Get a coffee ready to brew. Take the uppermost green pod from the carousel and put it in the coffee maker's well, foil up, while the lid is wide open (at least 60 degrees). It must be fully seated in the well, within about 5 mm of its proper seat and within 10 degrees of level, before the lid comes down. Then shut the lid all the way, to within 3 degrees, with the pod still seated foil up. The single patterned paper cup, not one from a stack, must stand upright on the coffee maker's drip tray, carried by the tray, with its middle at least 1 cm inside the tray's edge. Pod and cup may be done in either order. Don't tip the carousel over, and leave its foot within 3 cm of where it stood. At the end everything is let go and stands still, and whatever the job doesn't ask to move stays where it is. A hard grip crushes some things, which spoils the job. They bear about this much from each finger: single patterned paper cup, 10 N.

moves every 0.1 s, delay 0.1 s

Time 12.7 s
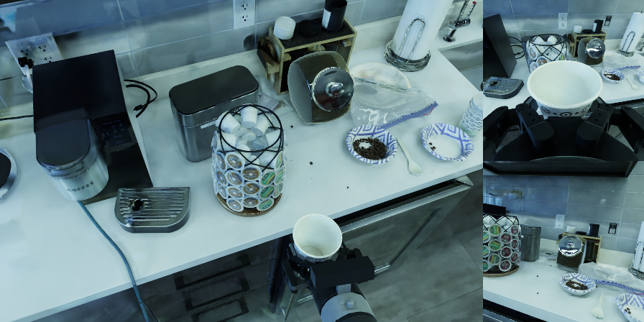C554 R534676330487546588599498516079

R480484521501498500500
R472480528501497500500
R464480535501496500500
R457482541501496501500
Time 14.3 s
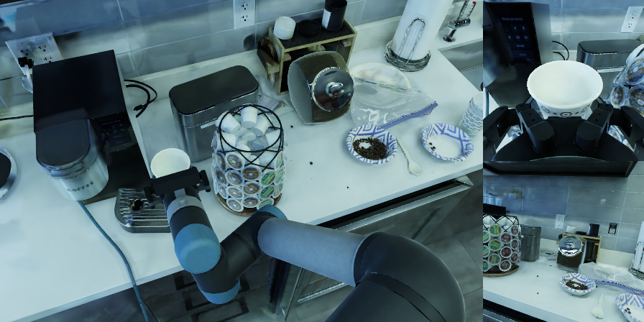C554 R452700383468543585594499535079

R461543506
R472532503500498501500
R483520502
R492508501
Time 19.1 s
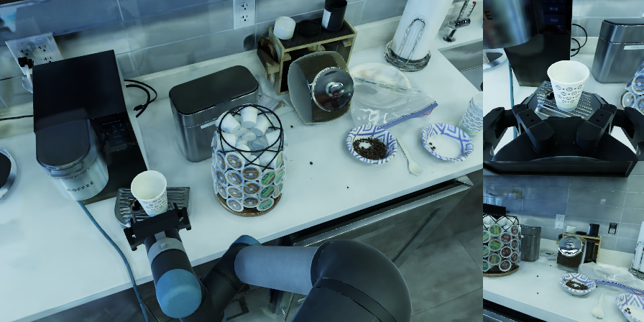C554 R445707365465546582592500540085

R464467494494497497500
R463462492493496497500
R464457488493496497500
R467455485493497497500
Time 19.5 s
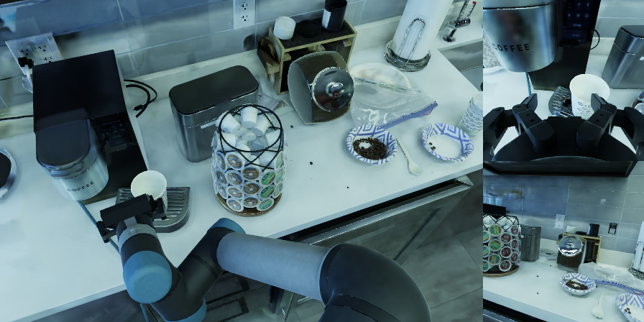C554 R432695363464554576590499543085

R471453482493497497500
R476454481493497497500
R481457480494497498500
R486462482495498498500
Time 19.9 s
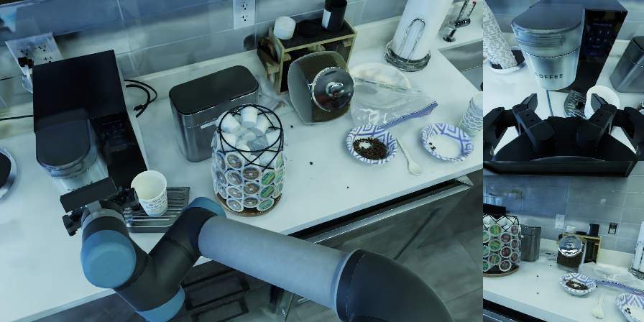C554 R423680357464562570589500547085

R491470485497499499500
R495480490
R498490495
R499496498
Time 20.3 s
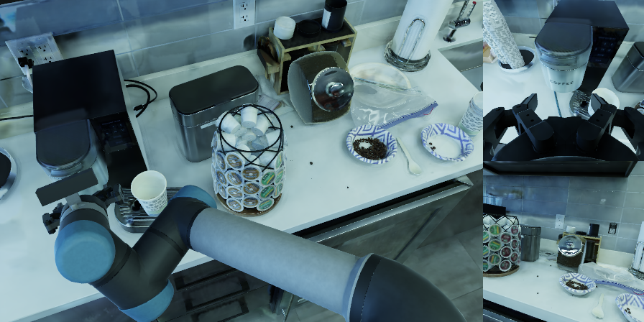C554 R421672353464564568588500547085

R499497499
R499497499
R500498499
hold
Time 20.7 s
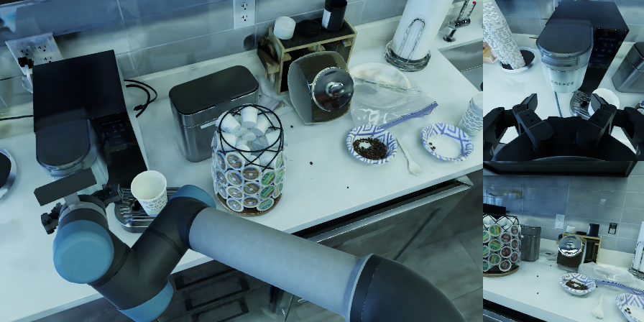C554 R420672352464564568588500547085

hold
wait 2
R497498505499500500479
R495497511499500500479
R495497510500500500480
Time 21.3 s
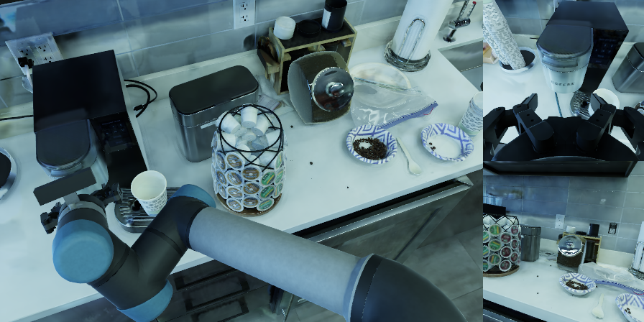C554 R420671354463564567588501547070

R495499510500500499494
R494500512
R495501511
R495501512
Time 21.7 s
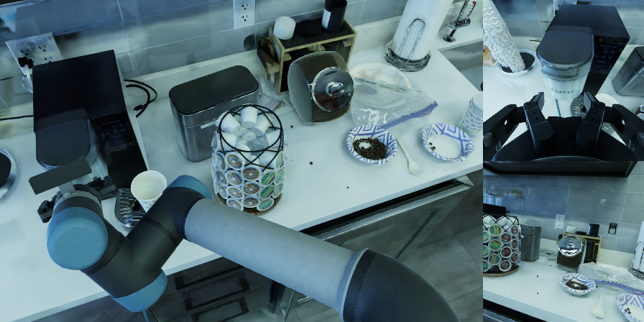C554 R418669357464564567588500547064

R495501513
R495501512
R495502511
R494501512
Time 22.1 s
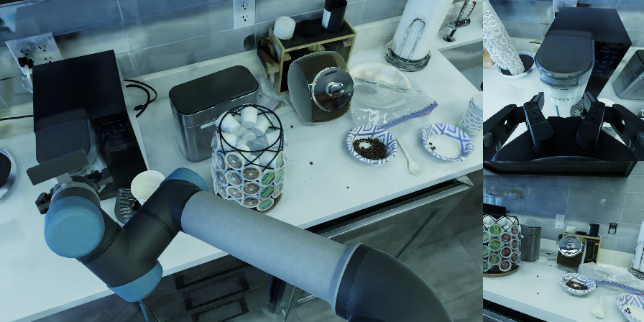C554 R416668360464564567588500547064

R494502513
R496503510
R497504508
R497504508
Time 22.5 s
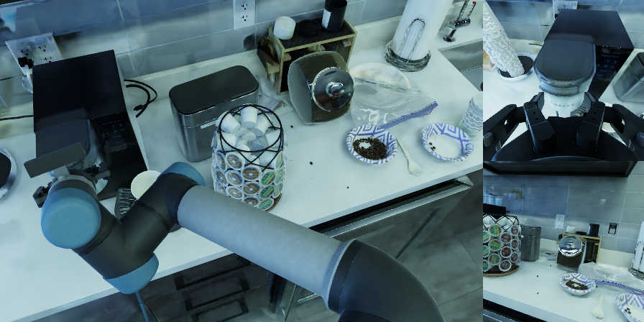C554 R415668363464564568588500547064

R497504507
R498504507
R498504505
R499504504
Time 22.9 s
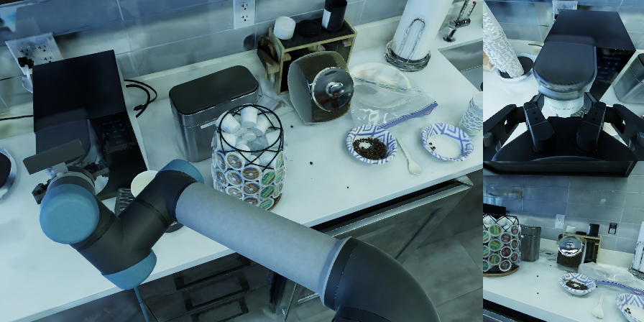C554 R414668365464564567588500547064

R499501502
R499499502
R499496501
R499493501
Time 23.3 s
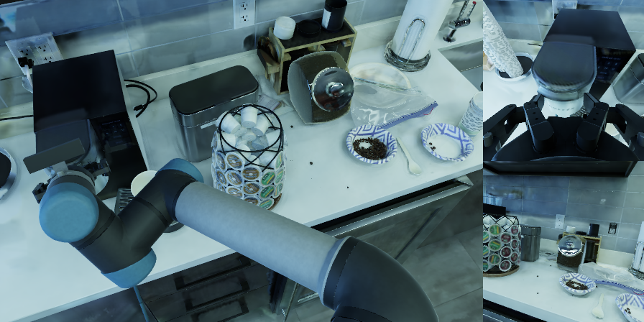C554 R414668365464565567588500547064

R499490501
R499488501
R499486501
R499485502
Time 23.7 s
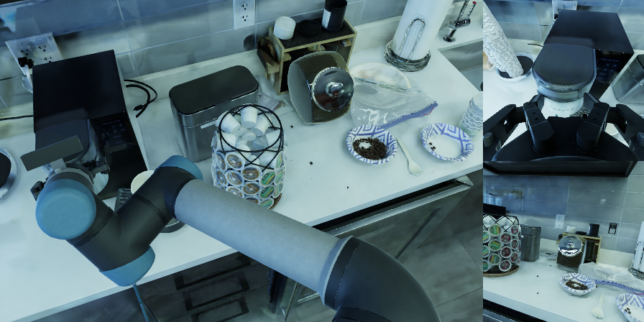C554 R414666365465565567588499547064

R499485502
R499485502
R499486503
R499486503
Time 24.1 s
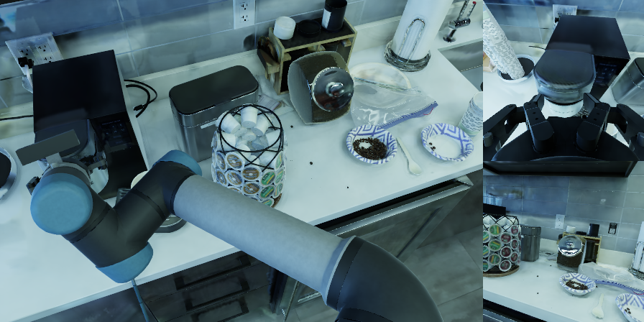C554 R414662365464565567588500547064

R501489501
R503490498
R504493496
R504495494
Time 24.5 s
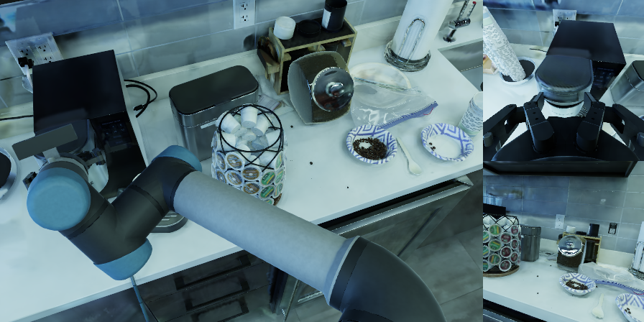C554 R414658365464564567588500547064

R503505494
R503512494
R502513497
R502512497
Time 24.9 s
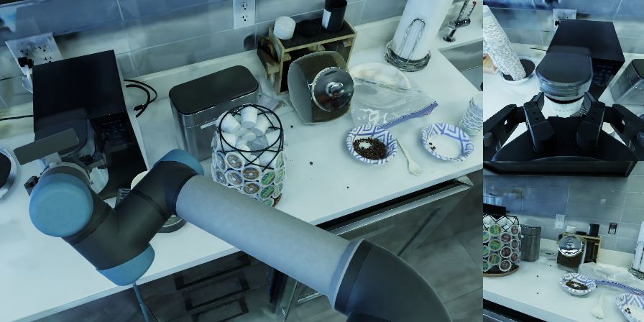C554 R415660363464564567588500547064

R501514497
R501513497
R501513498
R500514499
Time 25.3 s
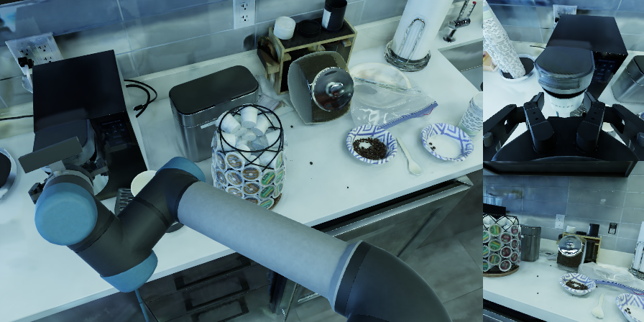C554 R415663362464564567588500547064

R499514501
R498511504
R496510508
R494509511
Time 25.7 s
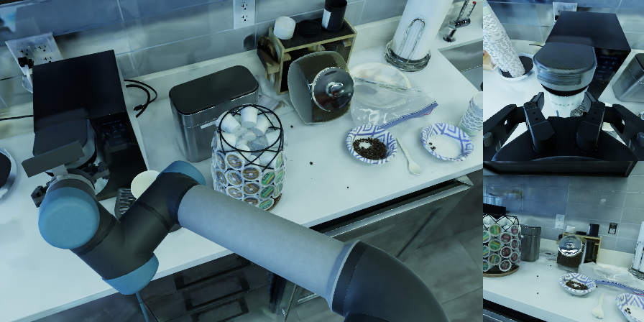C554 R415666362464564567588500547064

R494503511
R496497508
R498491505501501500500
R499488504
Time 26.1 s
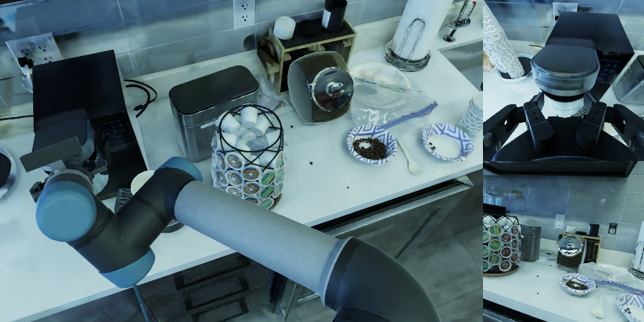C554 R414665365464564568588500547064

R499491504
R499491504
R499488504501500501500
R499488504
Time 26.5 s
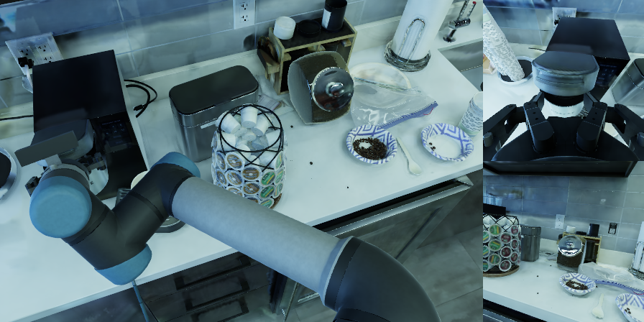C554 R413661365464564568589500547064

R499487505
R499485506502500501500
R499486506
R499486507
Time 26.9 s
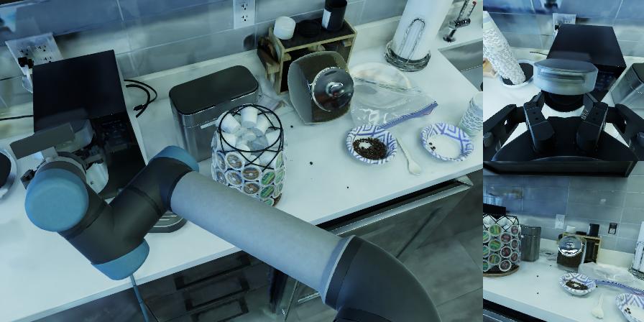C554 R413657366463562569588500547064

R499486508
R499488508501500500500
R498490509502500501500
R498489510
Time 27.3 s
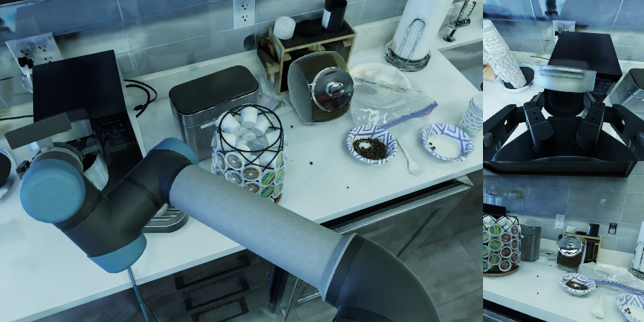C554 R412652368463561570588500547064

R498491509
R498492510
R497493511501500500500
R498494510
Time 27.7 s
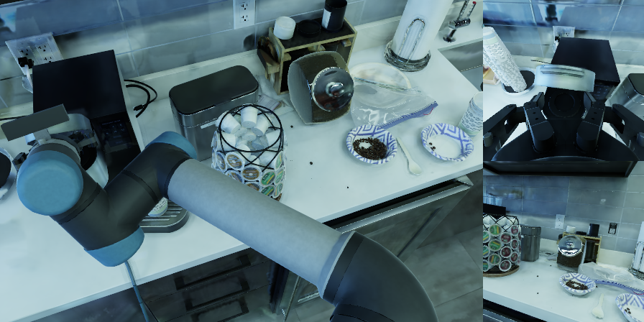C554 R411648371462560571588501547064

R498495510502500500500
R498494511
R497492513
R497494512501500500500
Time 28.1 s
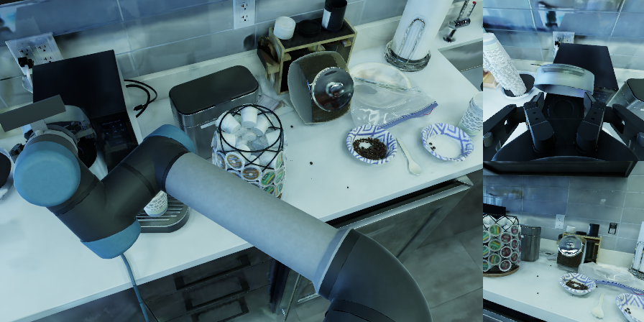C554 R411645373462558572588500547064

R498497510
R498499508
R499501506
R500502505
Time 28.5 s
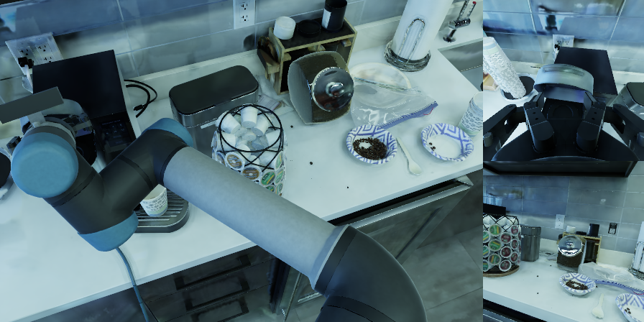C554 R410643375462558572588500547064

R501500501
R502498498
R503497495
R503498495
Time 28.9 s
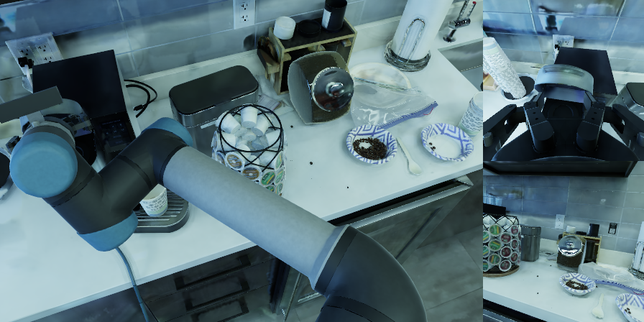C554 R410642374462558572588500547064

R503498494
R503499495
R503499495
R502500495
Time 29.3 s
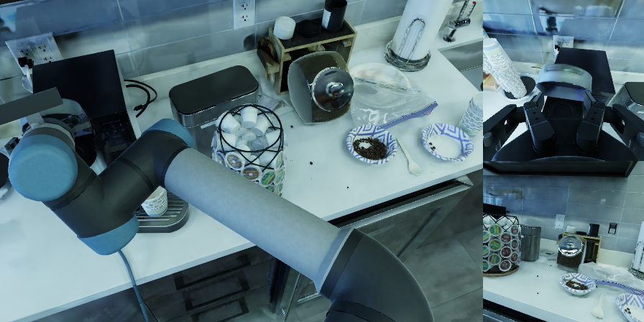C554 R411641372462557572588500547064

R501499495
R503497492
R504495489
R504495489
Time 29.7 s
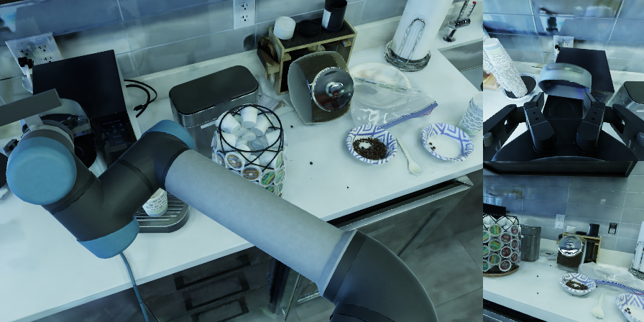C554 R412640370462557572588500547064

R502498493
R501501498
R501502499
R501502500
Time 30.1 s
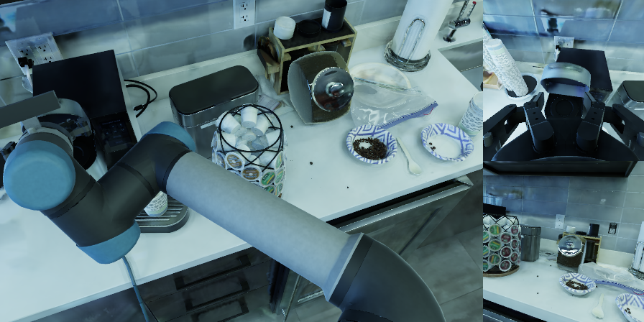C554 R413639368462558572588500547064

R501502500
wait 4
R504501503
R514503512499499498500
R531506524498498495500
R549509536496496491500
R566513542495494489500
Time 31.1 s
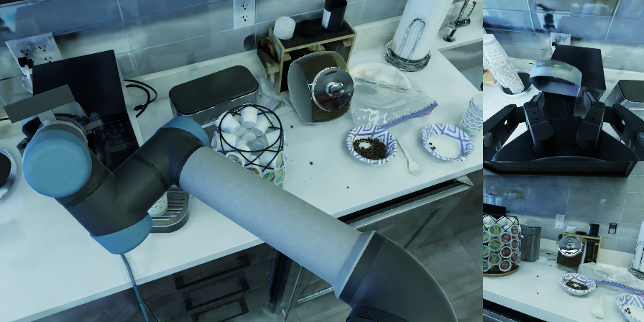C554 R422641375464562570587496549064

R581515544494493488500
R594518542493491489500
R604521536491490490500
R610523527491489492500
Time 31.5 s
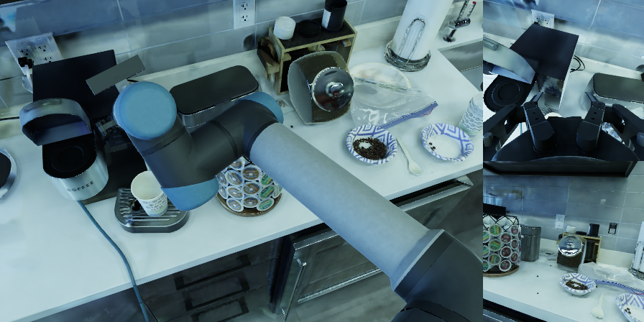C554 R454648390466573560580489559064

R612524516491489494500
R610524504492489497500
R605524494492489500500
R597522485494489503500
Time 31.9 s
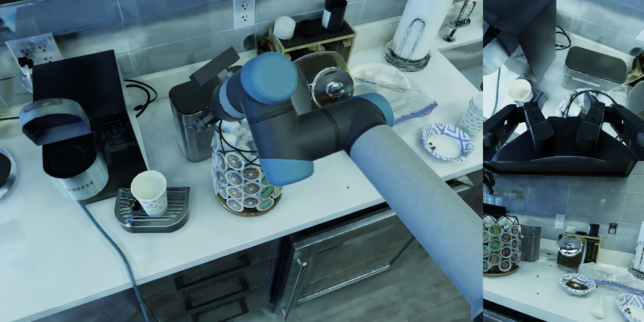C554 R494657393462580546571493570064

R587521479497490505500
R576519475500491507500
R564517473502493508500
R553514474503495509500
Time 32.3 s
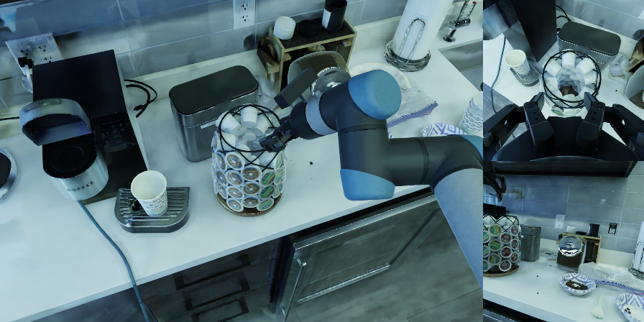C554 R523664384451578540562499578064

R543512476504496509500
R534510481505497508500
R526508485506498506500
R518506489505499505500
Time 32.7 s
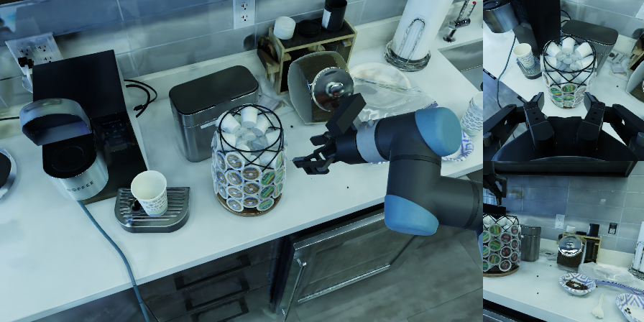C554 R536667376442570542559501581064

R511504494503500503500
R505502498
hold
hold
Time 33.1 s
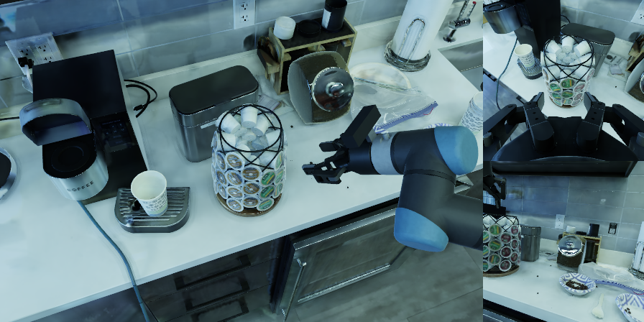C554 R539668374440567544559500581064

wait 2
R498505505
R491517515500498500500
R481534527500496500500
R472549533500494500500
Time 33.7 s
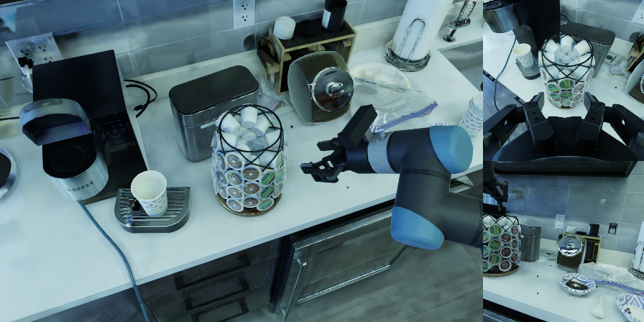C554 R536673379439567543557500582064

R466556531500494500500
R466552524500495500500
R474537514499496500500
R487518506
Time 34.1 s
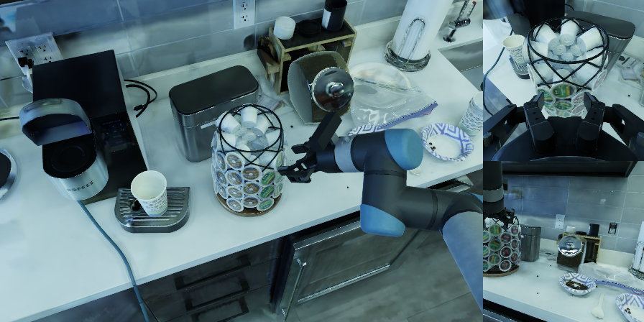C554 R525691389437567539552500585064

R496505501
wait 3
R500501501501499500500
R500502501501496501500
R500502502501495501500
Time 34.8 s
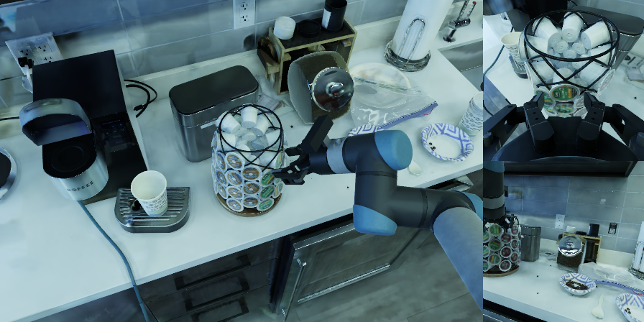C554 R524693389436567537550500587064

R500501501500497501500
hold
hold
hold
